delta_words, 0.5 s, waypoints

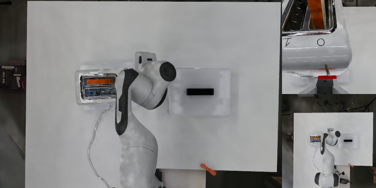R -101 1330 43, -47 88 -4, -2 3 100, 0. Camera 1558, -6 100 -2, 100 6 0

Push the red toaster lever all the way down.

R left 1 down 6 tipaway 2 ccw 1 tipleft 2 open 1
